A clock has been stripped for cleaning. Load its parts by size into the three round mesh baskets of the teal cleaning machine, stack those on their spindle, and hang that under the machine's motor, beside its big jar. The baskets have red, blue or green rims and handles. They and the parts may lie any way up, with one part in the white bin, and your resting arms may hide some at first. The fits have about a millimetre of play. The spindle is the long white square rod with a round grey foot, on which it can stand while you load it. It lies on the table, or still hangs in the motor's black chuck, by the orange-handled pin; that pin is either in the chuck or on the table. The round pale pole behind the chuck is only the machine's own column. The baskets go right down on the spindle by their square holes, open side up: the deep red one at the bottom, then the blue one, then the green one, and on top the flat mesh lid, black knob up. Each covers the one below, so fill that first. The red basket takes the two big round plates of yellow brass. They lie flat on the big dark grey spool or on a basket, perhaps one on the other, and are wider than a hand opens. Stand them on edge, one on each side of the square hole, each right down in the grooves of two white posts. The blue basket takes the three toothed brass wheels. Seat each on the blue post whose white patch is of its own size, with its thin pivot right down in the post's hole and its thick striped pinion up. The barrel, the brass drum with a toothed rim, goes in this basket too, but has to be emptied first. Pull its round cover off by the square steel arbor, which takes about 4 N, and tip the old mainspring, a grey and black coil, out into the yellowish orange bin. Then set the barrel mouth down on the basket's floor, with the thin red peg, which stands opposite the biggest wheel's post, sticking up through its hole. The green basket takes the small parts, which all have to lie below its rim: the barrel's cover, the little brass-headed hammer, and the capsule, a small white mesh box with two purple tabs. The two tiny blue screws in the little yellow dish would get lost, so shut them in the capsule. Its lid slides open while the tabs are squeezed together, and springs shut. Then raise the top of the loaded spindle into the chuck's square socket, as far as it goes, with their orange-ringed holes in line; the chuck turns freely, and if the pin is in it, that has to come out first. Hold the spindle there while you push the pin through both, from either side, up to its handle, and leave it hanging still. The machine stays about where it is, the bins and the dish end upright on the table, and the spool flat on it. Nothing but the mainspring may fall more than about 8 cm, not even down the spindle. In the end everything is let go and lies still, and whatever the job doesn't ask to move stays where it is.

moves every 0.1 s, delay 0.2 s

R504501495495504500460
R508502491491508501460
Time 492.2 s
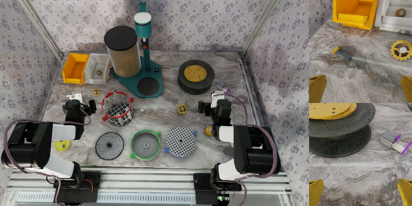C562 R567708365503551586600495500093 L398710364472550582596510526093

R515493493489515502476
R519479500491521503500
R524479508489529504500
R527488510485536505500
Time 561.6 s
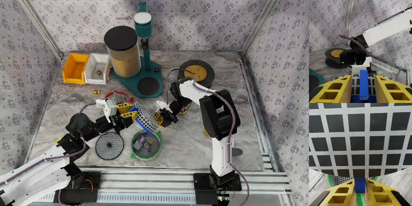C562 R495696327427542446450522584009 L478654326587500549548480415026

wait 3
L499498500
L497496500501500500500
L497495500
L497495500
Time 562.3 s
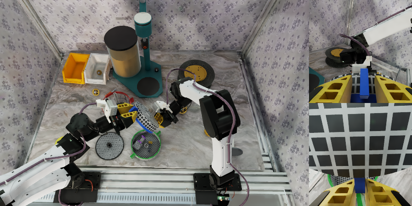C562 R495696327427542446450522584009 L478655326587501549548480415026

L498496499
L498496498
L498496498
L498496498
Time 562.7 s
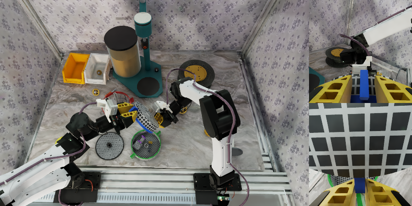C562 R495696327427542446450522584009 L478654326587502549548480415026

L498496499
L499497499
L499498500
hold
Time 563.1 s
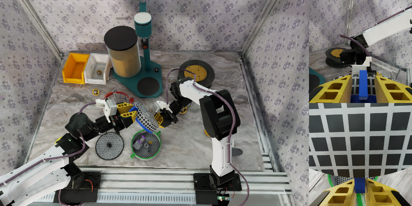C562 R495696327427542446450522584009 L477654326587501549548480415026

hold
hold
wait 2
L500500499500501499474
L500500499500501499474
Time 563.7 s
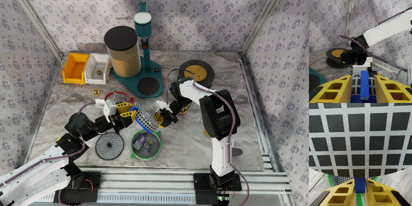C562 R495696327427542446450522584009 L477654326587501549549480415026

L500500499500500499491
L500500500500500499492
L500500500500500499492
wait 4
R500500500500499500514
R500500500500500500514
R500500500500500500512
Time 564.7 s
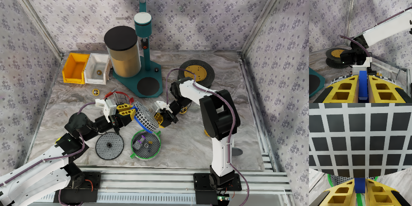C562 R495696327427542446450522584010 L477653326587501549548480415009

hold
R501502500
R501502500 L500503500
R501502500 L500503500
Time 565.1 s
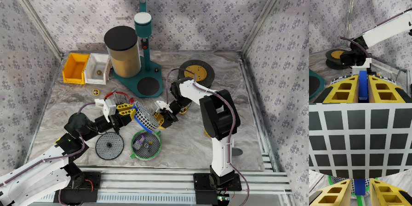C562 R495695327427541446450522584021 L477653326587499549548481414009

L500503500
hold
hold
hold
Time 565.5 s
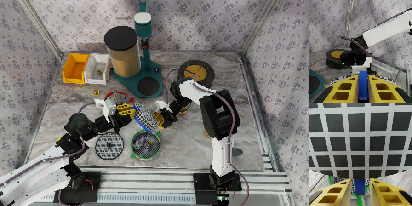C562 R495695327427541446450522584021 L477653326587500549548480414009

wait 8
R510501502500499497520 L500500500
R520501504500498494520 L500499500
R527496514503502493511 L501502500
R531491526506507494500 L501505499499501502492
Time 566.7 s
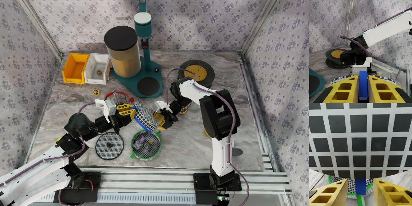C562 R496695327428542445449522583041 L477653326587500549548480414009

R536496527505517491500 L500511508496499506492
R539500523504524488500 L499516517493498509492
R544504510500533484500 L490510535491493511492
R546509504498539482500 L483496548492490511492
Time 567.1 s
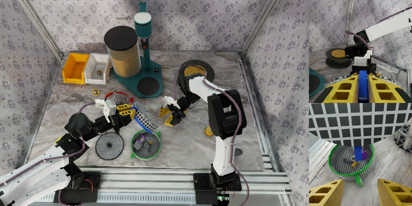C562 R507694333424549458463521590041 L477656328586504550550479416009

R549511502496544481500 L473479559494487510492
R551511504496548480500 L467474562494486510492
R554511506496551479500 L459479561491486510492
R557512505496553478500 L455485557489487510492
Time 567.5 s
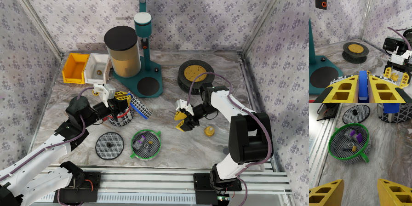C562 R523694327422562487506528596041 L468652347576514564565477428009

R560511506497555478500 L449489552487487509492
R563511505497557478500 L446491547486488508492
R566511502497558478500 L441492541486488507492
R568510499496558478500 L438492536486489506492
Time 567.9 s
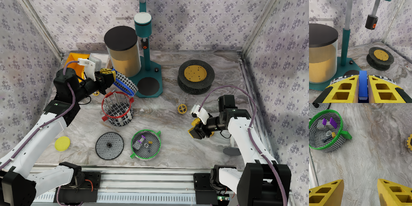C562 R539696322439577520557524578041 L450645369560525576580477445009

R566507502499556480500 L434494530485489504492
R563504504501553481500 L432496526485489503492
R548505509503541486500 L432502518482488500492
R535506515505531490500 L433508513480487498492
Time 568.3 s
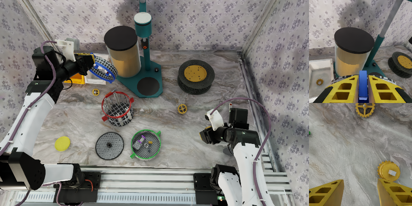C562 R555697319472586543591510540041 L426640383543534583590475464009

R522507517504520494500 L440529505474484493492
R514507518502512495500 L447547500468481489492
R510501519504507496500 L462570490460480483492
R509498519505506497500 L471583484455479481492
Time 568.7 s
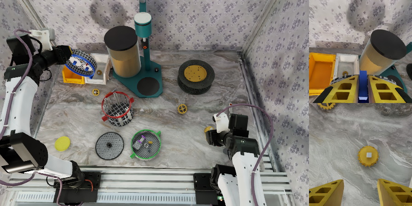C562 R561701318486588545598505519041 L403643389529548583593467486009

R509495518506505497500 L478588474452477479492
R508495518507505496500 L481588467451476479492
R508495517507504496500 L484582458450474481492
R508495517507504496500 L486577451449474482492
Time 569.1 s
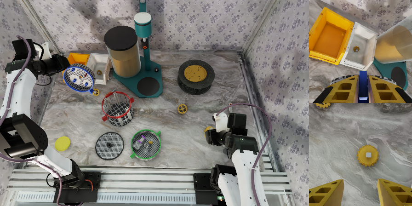C562 R561701318487589544598506518041 L395669387525574562585452523009

R507495516506503497500 L489570443448473483492
R505496513505502498500 L492565436446473484492
R503496509504501499500 L496557433446474485492
R501496506503500499500 L499550432447475485492
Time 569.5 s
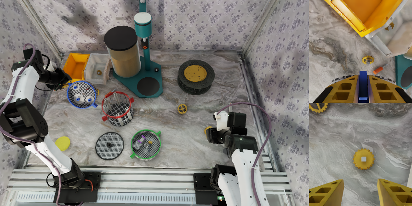C562 R563701321490588547599503515041 L389692376526591532566459563009

R500498503 L504546434451478486492
L508544435454480486492
L508540448464486489492
L508538458472491491492
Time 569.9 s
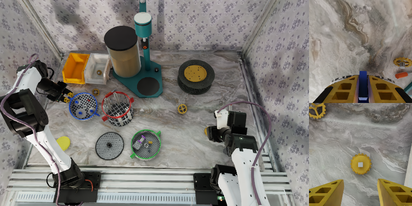C562 R563700323492587549599501515041 L386709365533594503546482587009

L509528463479495493492
L510520468483498494492
L510516472485500495492
L509513476487501495492
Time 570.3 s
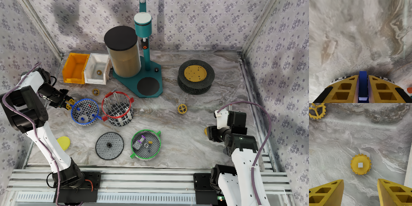C562 R563700323491587549599501515041 L386716360537593494537492593009

L508512477487501496492
L508512477487501496492
L508512477488501496492
L508512477488502496492
L508510479488502496492
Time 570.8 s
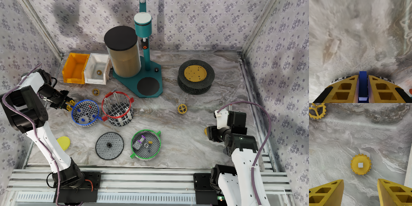C562 R563700323491587549599501515041 L387717359538592493536492593009

L506507483491502496492
L505504485492502497492
L505504485492502497492
L505504485492502497492
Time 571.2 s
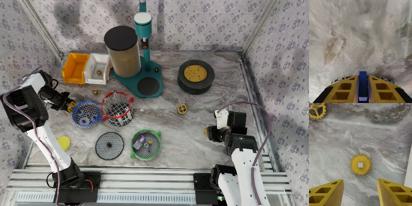C562 R563700323491587549599501515041 L387718358539591490535495593009

L505504485492502497492
L505504485492502497516
L505504485492502497516
L505504485493502497513
L504497488495502498500
L504495489495501499500
L504495490495501499500
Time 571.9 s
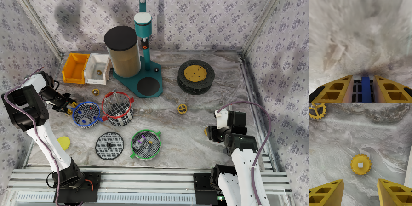C562 R563700323491587549599501515041 L388721357540591487537497593023

L503495491496501499500
L503496493497500499500
L503496495
L502497498
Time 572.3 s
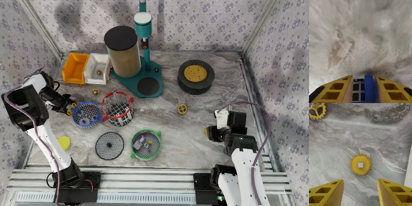C562 R563700323491587549599501515041 L388720355540590484537500593023

L501496500
L500497501
L500497502
L500497502
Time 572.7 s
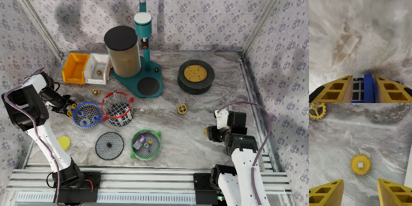C562 R563700323491587549599501515041 L388720353541589482537501593023

L500497502
L499497502
L499498502
L499498502
L499498502
L499498502
L499498502
L499498502
L499498502
L499498502
L500498502
L499498502
L499498502
L499498502
L500498502
L499498502
L499498501
L499498501
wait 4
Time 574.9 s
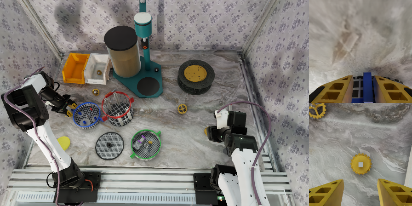C562 R563700323491587549599501515041 L388719354541590483537501593023

R499500507503497501500
R498501514506494502500
R498508517506493501500
R497515519505494502500
R498521517503497501500
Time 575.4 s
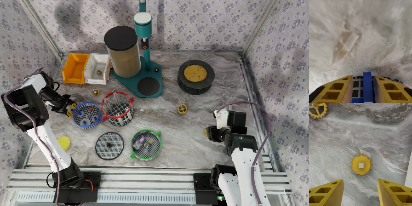C562 R563701324490586550598501518041 L388719354541590483537501593023

R500522516502500500500
R499520514502501500500
R499519511502501500500
R499514509
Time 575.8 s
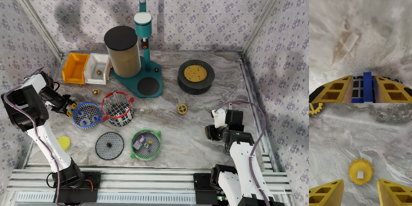C562 R562709327488588546598502521041 L388719354541590483537501593023

R500510507502501500500
R501506506
R502505504
R501504503
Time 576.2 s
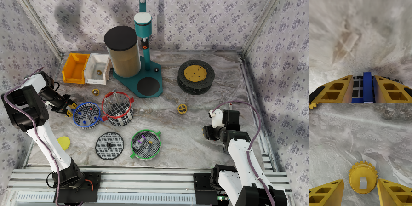C562 R562712328488588545598503521041 L388719354541590483537501593023

R501504503
R501504502
R501504502
R501504501
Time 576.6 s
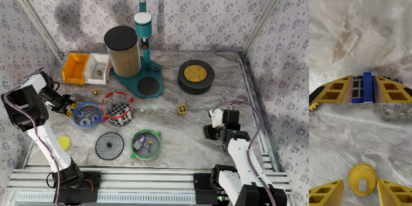C562 R562712328488588546598502521041 L388719354541590483537501593023

R501502501
hold
hold
hold
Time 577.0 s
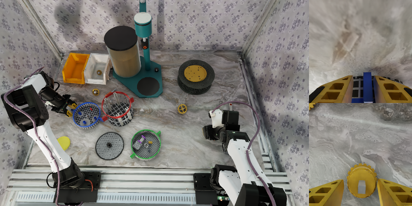C562 R562712328488588547598502520041 L388719354541590483537501593023

hold
hold
R500501499500500500460
R500501500500500500460
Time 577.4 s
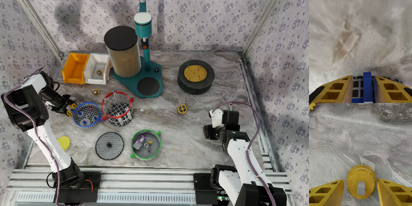C562 R562712329488587547598502520041 L388719354541590483537501593023

R500500500500500500481
R500500500500500500493
R500500500500500500493
R500500500500500500493
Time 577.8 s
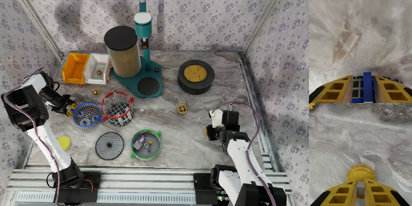C562 R562713329488587547598502520007 L388719354541590483537501593023

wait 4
R499493495498501501493 L500488498500501499540
R499486490496502502493 L501475496499502499540
R491473490496502505493 L499466497500502499537
R483461492496502508493 L498461497501502498517
R468447499499500512493 L502458507507499496508
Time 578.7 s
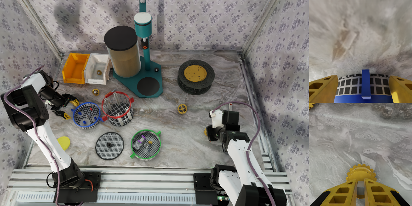C562 R562711327488589545598504519007 L388716355540590484537500593071

R456441501500498515493 L506457515512495495500
R444441501498496517493 L518457523521494494500
R437443499496496519493 L530456529529493494500
R434442499495496520493 L542452528537492495500
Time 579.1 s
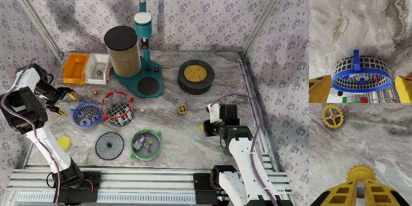C562 R550695329479586547597512523007 L387704359540592495536490593079

R435442499494496520493 L551450528541491495500
R435439499495496520493 L554446529545491495500
R435437499496496520493 L552441533548490495500
R434436499497496521493 L546440534549488497500
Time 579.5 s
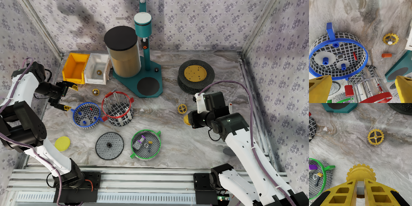C562 R529678332461581543591528530007 L401689361539588528528460587079

R434434501497495521493 L541438535549486499500
R434432502498495521493 L539435534550485498500
R433429504499494522493 L537430532552483497500
R434430502499494522493 L537426528553484495500
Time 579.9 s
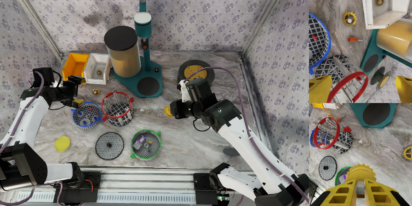C562 R508660334444573540583544536007 L418675363535568565521427565079

R435430502500494521493 L538421525554484493500
R435430503501494521493 L540427522550486490500
R436428504502494521493 L543434517546488487500
R441432505502495519493 L534434498542492479500
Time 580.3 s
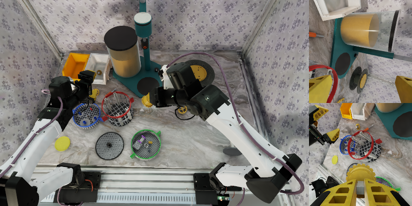C562 R487643335431563535572557539007 L436662366532535588515406532079

R446435504502495518493 L526433481540495473500
R459453503502496514493 L511437457537499464500
R470469501501496510493 L502434437536503458500
R483481499500497507493 L493432423536507452500
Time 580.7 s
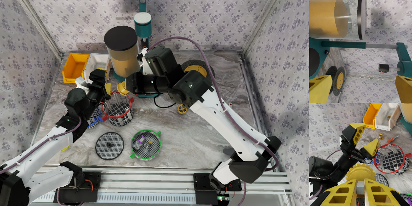C562 R470627338421552534562566543007 L449653361534504594498400505079

R489483499501497506493 L489433416535510449500
R493482497502497506493 L497452424527513454500
R494480497503497506493 L504469433519515461500
R494480497503497506493 L506473455513512470500
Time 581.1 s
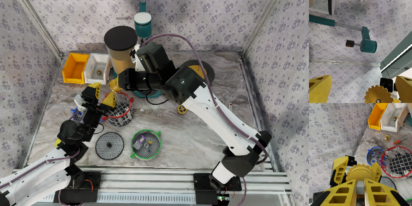C562 R467628339421552533561568541007 L452641337539465585457411483079

R495480497503496506493 L505471472510509476500
R495482497503497505493 L498478491507502484500
R496489498502498504493 L494486500505499490500
R497494500502499502493 L493486500505498492500
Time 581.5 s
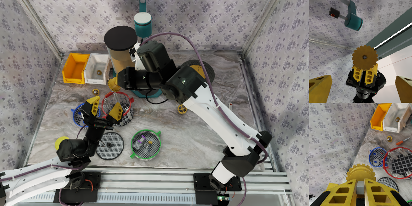C562 R466624338419549532558569542007 L457638327541452578439423485079

R498498501 L493484498506499492500
L493484497506499493500
L493485497506499493500
L493485497506499494500
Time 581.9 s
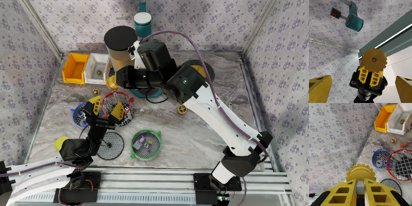C562 R465623338418547532557570544007 L457639328540452578438423485079

L493486497505499494500
L494487497505500495500
L495488496504500495500
L497490497503500497500
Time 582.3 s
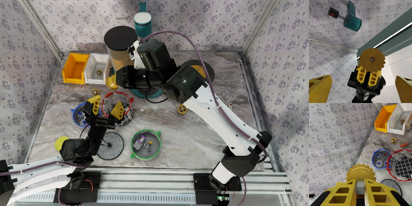C562 R465623338418547532557570544007 L457637328538450578436425483079

L499494498
L500498499
hold
hold
